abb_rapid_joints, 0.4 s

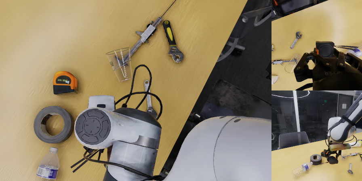R joints -6 0 22 -146 -4 147 32, 441 128 123, 0 0 -100, 23 97 0, 71. Camera 346 121 1000, 10 -17 -98, -85 -52 0
MoveAbsJ [-5.9,0.4,21.8,-145.7,-3.7,147.3,32.0], vmax, fine, tool0;
g_MoveTo 71.3;

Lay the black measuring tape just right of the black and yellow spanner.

MoveAbsJ [-8.1,-1.0,20.6,-146.9,-2.0,147.2,23.8], vmax, fine, tool0;
g_MoveTo 31.9;
